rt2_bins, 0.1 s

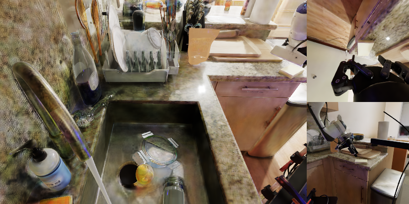R 463 -415 75, -5 -59 -80, 100 -8 1, 89. Camera 267 619 489, 59 -45 -67, -59 -81 2

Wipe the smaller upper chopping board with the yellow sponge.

0 128 128 128 128 128 128 0
